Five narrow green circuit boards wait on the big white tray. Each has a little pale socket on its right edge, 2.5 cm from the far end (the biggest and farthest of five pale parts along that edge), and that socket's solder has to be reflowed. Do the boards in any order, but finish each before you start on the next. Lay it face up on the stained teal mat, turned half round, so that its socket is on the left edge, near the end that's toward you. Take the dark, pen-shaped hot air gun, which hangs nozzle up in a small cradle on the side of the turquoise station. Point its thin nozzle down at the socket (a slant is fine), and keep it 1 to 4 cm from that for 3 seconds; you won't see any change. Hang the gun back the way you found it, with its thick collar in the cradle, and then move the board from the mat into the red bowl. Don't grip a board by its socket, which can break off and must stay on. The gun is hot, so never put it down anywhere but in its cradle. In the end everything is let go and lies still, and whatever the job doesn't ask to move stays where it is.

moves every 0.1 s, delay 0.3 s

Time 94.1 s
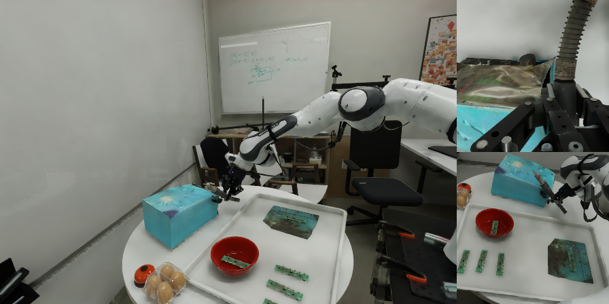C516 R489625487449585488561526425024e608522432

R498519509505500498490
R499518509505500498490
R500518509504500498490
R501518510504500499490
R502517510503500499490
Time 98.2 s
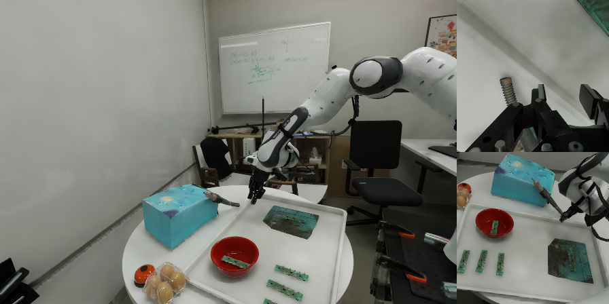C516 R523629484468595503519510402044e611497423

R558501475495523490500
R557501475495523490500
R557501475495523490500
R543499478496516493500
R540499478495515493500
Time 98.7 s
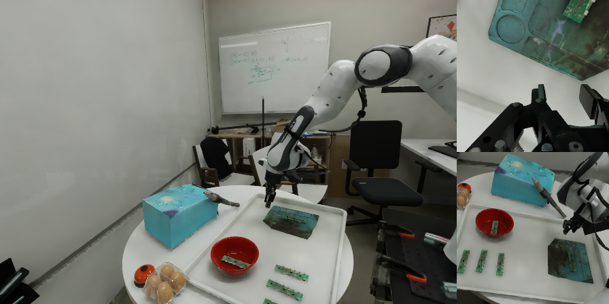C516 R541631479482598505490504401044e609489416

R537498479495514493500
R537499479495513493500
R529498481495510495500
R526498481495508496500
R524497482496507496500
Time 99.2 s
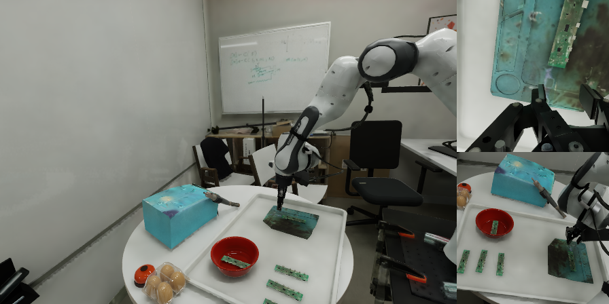C516 R554633476491599505468502405044e609485412

R524497483496507496500
R522497483496506496500
R520497483496505496500
R519497483496505496500
R519498483496505497500
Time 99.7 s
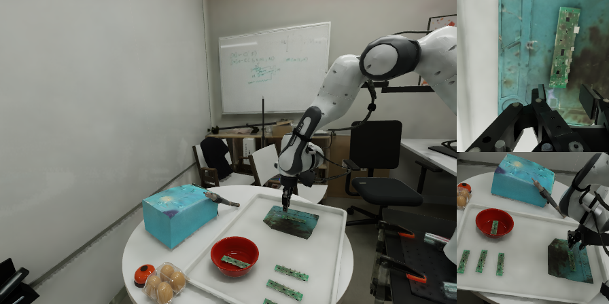C516 R560634474496600504458502409044e609484410

R518498483496504497500
R516497484496503497500
R513496486497502498500
R511495486497501498500
R510495486497500499500
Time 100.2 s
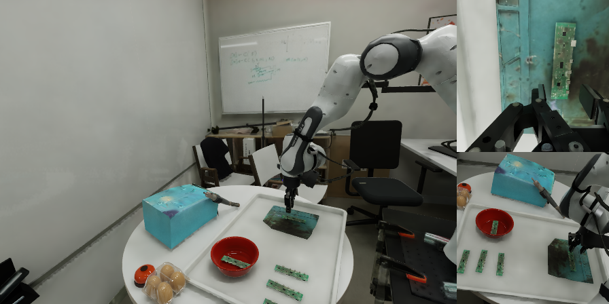C516 R564635473498600502452501412044e608484409

R510496486497500499500
R510496487497500499500
R508496489
R505496492
R502498495
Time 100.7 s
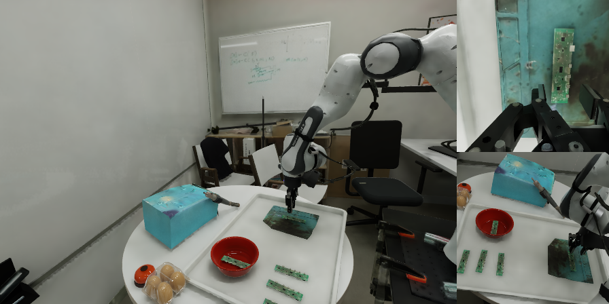C516 R565635472499600501451501413044e609483409

R500499498
hold
R498502501
R498502501
R498502501
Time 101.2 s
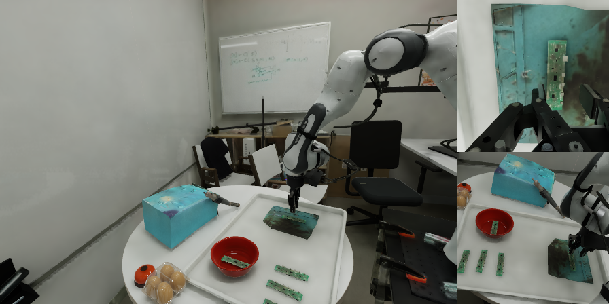C516 R567633469500600500450500413044e610481408

R498502501
R499502502
R499502502
R500502502
R500502502
R500511502
R501518501
R501519502
R500522504
R498521505
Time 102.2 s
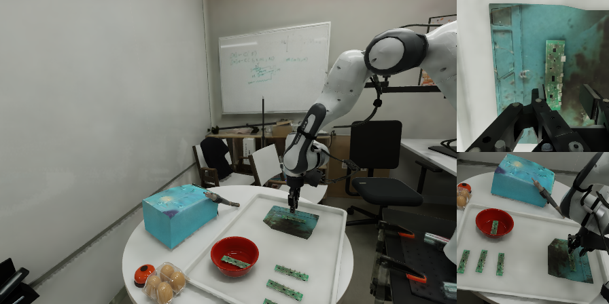C516 R567634468500600499451499413044e610481408

R496519506
R495517506
R495516506
R495515506
R496514506
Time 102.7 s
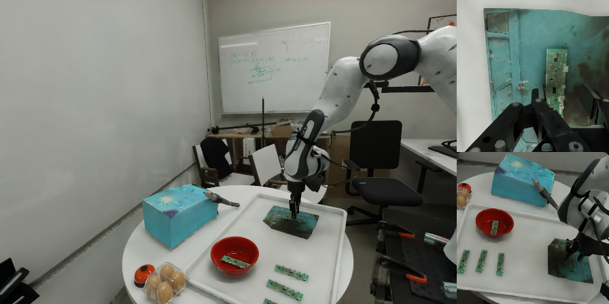C516 R568639467501600498451499413044e609484410

R496513506
R496512506
R496509506
R496507506
R496506506
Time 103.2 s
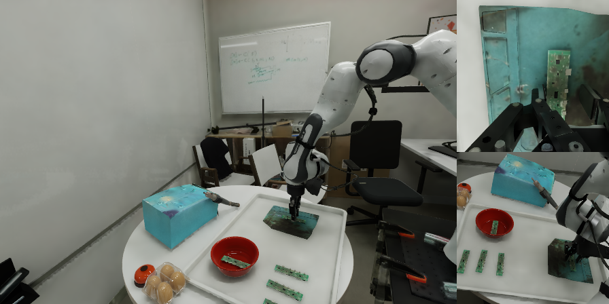C516 R568643468501600498451499413044e607487411

R496505505
R496505505
R497505504
R498504503
R499502502
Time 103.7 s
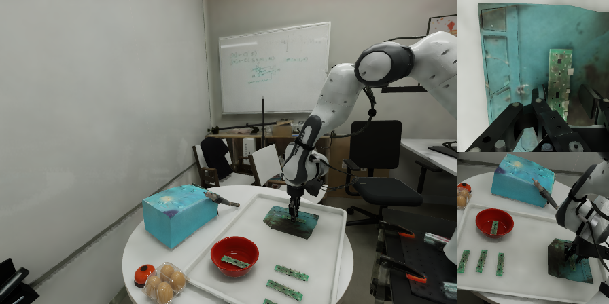C516 R568644468500600499451499413044e607488412

hold
hold
hold
hold
hold
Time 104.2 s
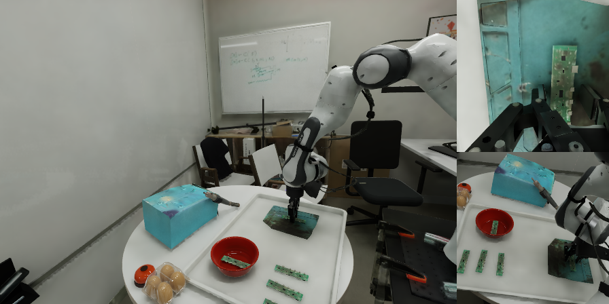C516 R567645469500600500451500413044e606489413

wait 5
R501499499500500500460
R501499499500500500460
R501498499500500500460
R501498499500500500470
R501497499500500500475
R501495499500500500475
R497484495500500500475
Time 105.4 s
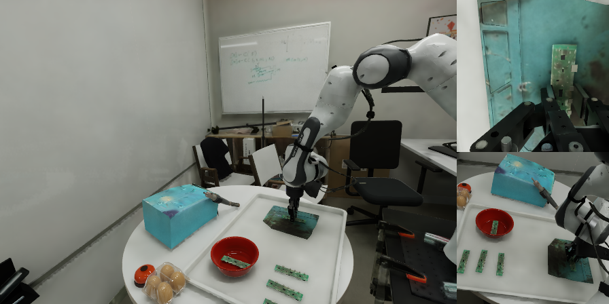C516 R567645469500600500451500413025e606489413

R492472491
R488461485
R487453479
R486453474
R486455471499501497490
R483465468500501496490
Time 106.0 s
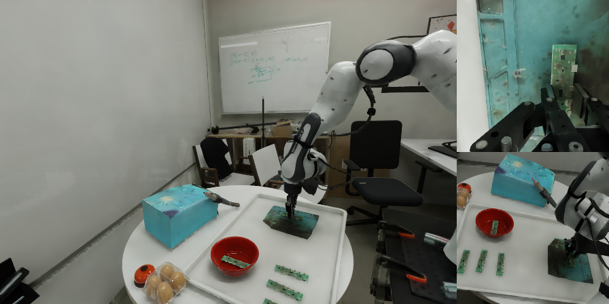C516 R563640468498600500452499412025e607486410

R481475466500501496490
R479485465500501496490
R478492465500501496490
R477496466500501496490
R475497468501502496490
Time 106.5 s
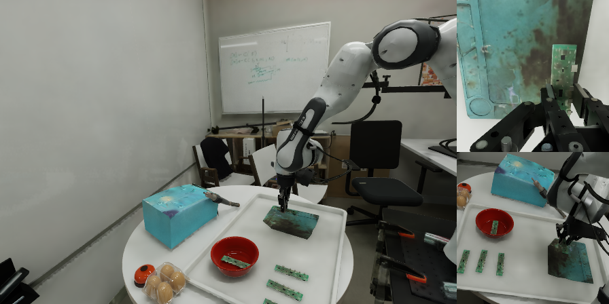C516 R552627458497600499452498412025e608478401

R472496469501502496490
R470497470501502496490
R469498472501501496490
R468500473501501496490
R468502474501501496490
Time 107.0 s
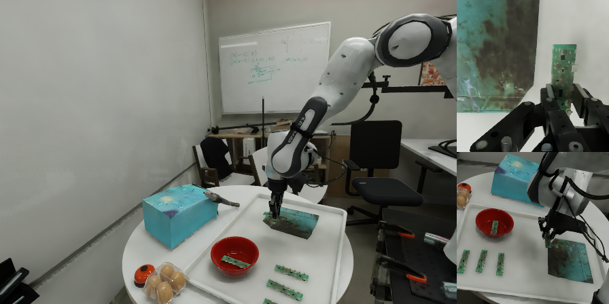C516 R541626444497600499452498412025e605478394

R467504474502501496490
R466506474502501496490
R465506473502502497490
R465507473502502497490
R465506473502501496490
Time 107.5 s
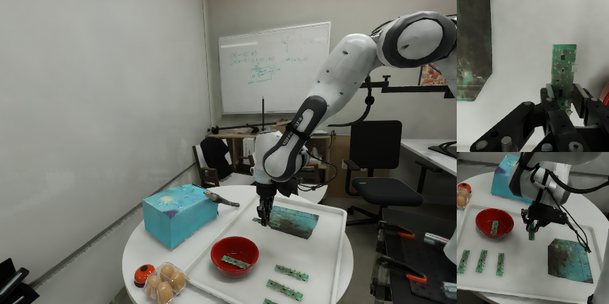C516 R528624431497600498452497412025e602479388

R465506473502501496490
R464506473502501496490
R463506473502501496490
R463507473502502496490
R463507473502502497490
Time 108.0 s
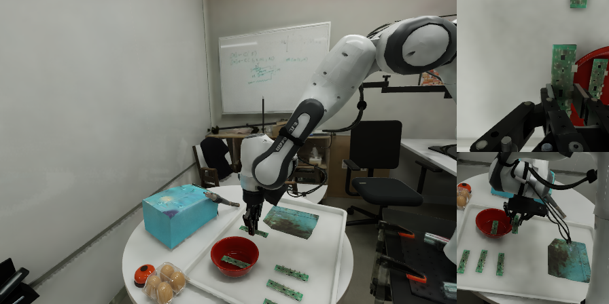C516 R515624419497600498452497412025e597482382

R463508473503501497490
R467516477503501497490
R472523481503501496490
R481523490503501496490
R489527499503501496490
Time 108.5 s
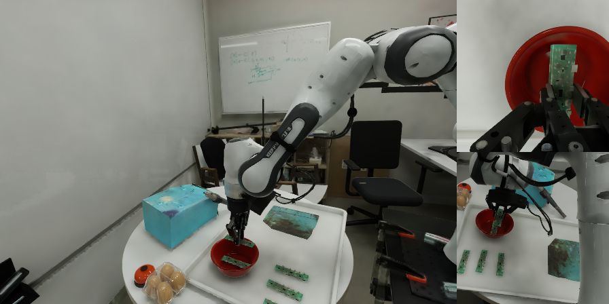C516 R502624406497600497452496412025e593488378

R495528504503501497490
R497526505503502497490
R498523505503502498490
R496520505503502499490
R496518505
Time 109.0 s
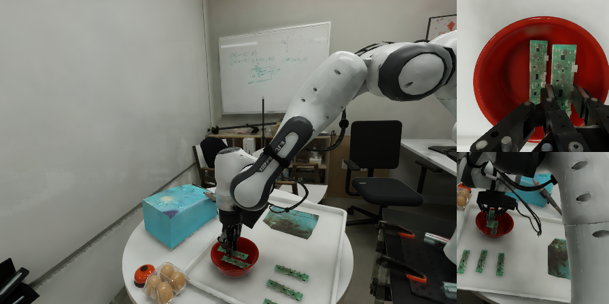C516 R497631402499600497452497412025e588494376

R496517505
R496514504
R497513504
R499513503
R500513503
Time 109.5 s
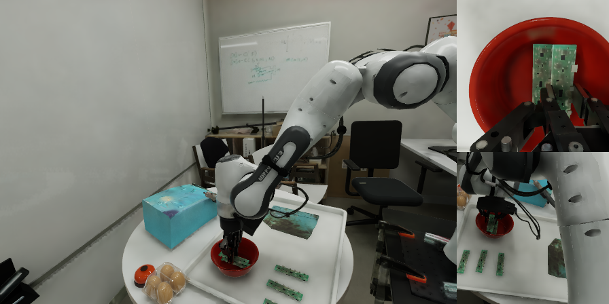C516 R498637402499600498452498412025e586498376

R499511503
R499509502
R498506502
R498505502
R498505502
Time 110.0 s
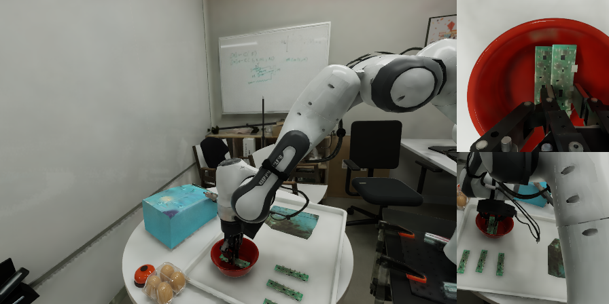C516 R498639403499600499452498413025e586499376

R498505502
R498505502
R498504502
R498503502
R498501501
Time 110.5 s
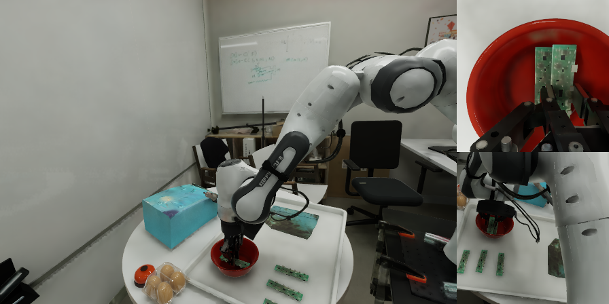C516 R498639403500600499451499413025e586500377

hold
hold
hold
hold
hold
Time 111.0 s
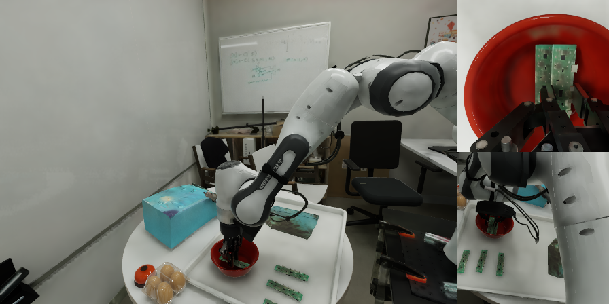C516 R497640403500600500450500413025e585501377

R501499500499499499514
R501499500499499499513
R501499500499499499513
R502499499499499499506
R502499499
R502498499
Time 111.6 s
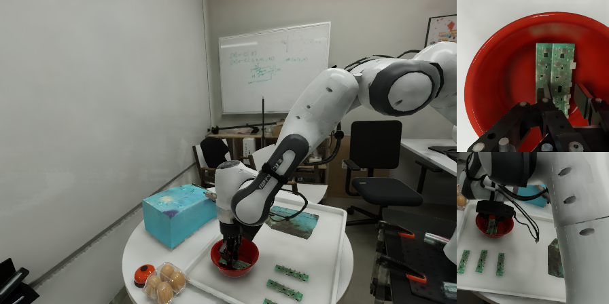C516 R497640403499600500450500413035e585501377

R501486499
R501474500
R506462499
R512453498
R528459496
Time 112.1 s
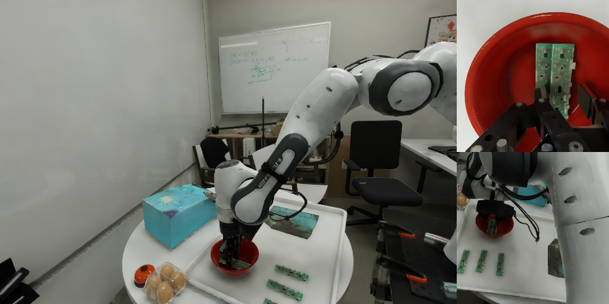C516 R497640403500600500451500413038e586500377

R543469494
R555481492
R560489491
R560493490
R560494489
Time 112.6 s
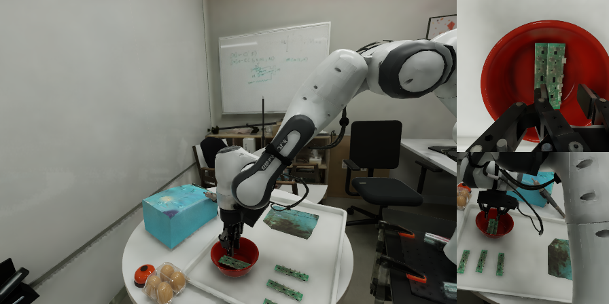C516 R500629403500600498451499413038e590492377

R559494489
R558495489
R557497489
R556499488
R543497490
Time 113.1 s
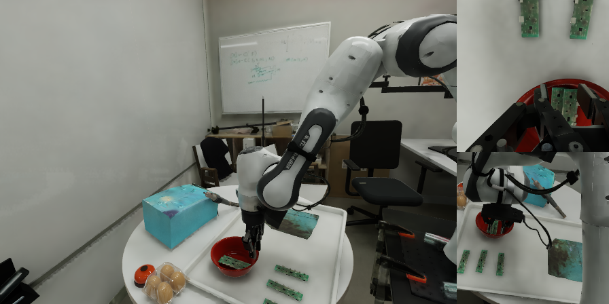C516 R517630400502600499451500413038e596483376

R538498491
R533498493
R531499494
R527498495
R524497495
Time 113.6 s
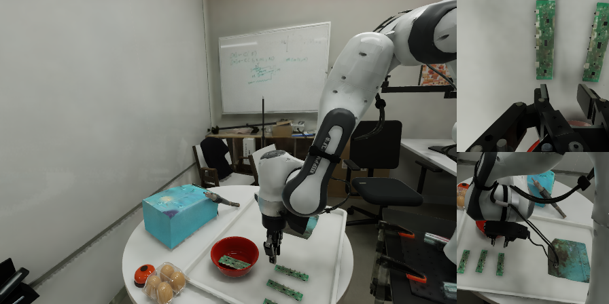C516 R532632397503600500452501412038e600478375

R521495496
R519495497
R518494498
R517494498
R517494498
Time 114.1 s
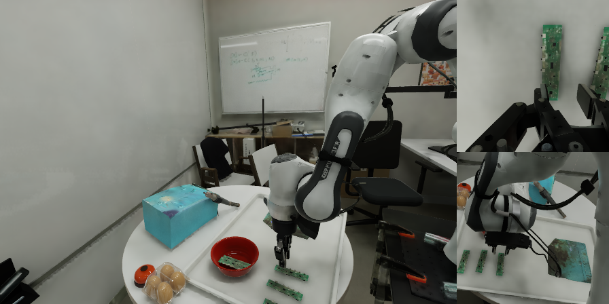C516 R539635395503600500452501412038e601477375

R517494498
R514494498
R511493499
R509492500
R508491500
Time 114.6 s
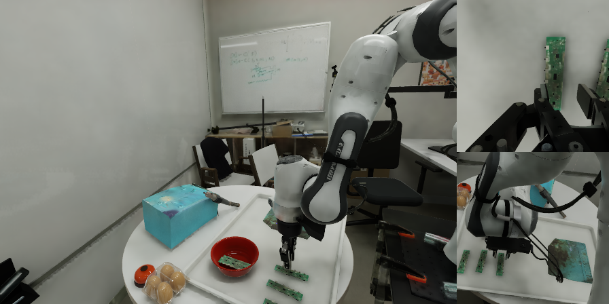C516 R542636395503600500452501412038e601477375

R508491500
R507492500
R505494500
R503496500
R501499500
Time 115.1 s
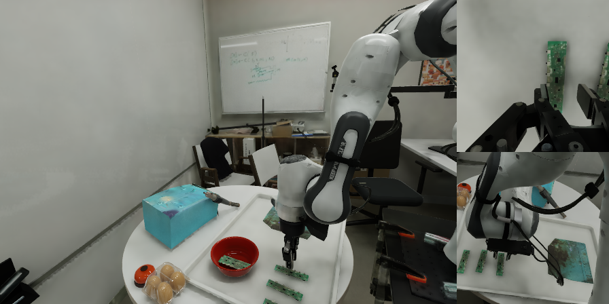C516 R544635395501600499451500413038e602476375

hold
R498502500
R498502500
R498502500
R498502500
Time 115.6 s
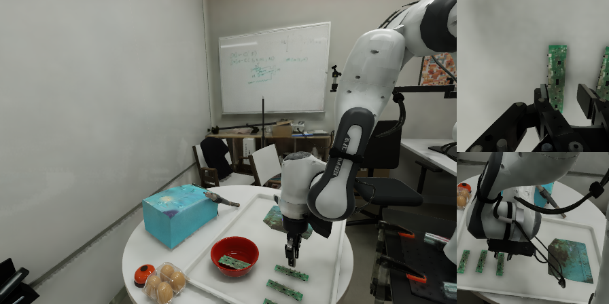C516 R545634394500600499451499413038e604474375

R498502500
R498502500
R498502501
R498502501
R498511501501499500500
R498519501
R498520501
R498522501
R498521501
R497519502
R497517502
R497515502
R497514502
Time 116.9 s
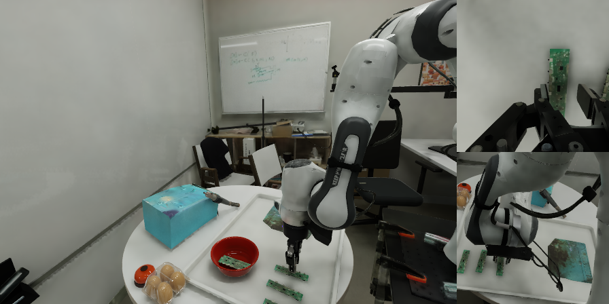C516 R546640394500600500452500412038e600478375

R497513502
R497511502
R498510501
R498508501
R498506501
